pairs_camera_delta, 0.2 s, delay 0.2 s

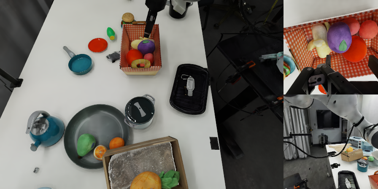R 26 -270 705, -19 47 86, -17 85 -50, 68. Camera 677, 0 -45 -89

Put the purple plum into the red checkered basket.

position x=+16 y=-22 z=-40 rotation rx=+0.4 ry=+1.1 rz=+0.2 grip=+1
